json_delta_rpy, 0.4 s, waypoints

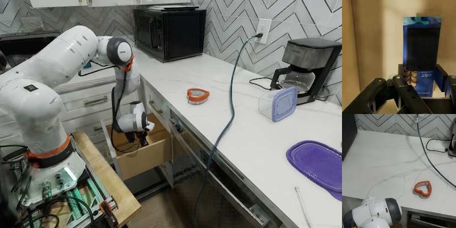R 426 129 -425, -2 -9 -100, 22 97 -9, 46. Camera 29 -605 418, 54 62 -57, 74 -67 -2

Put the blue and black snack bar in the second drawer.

{"arm": {"position": {"x": -4.3, "y": 6.2, "z": -26.3}, "rotation": {"roll": 0.8, "pitch": -0.3, "yaw": -0.9}, "grip": 0.07}}
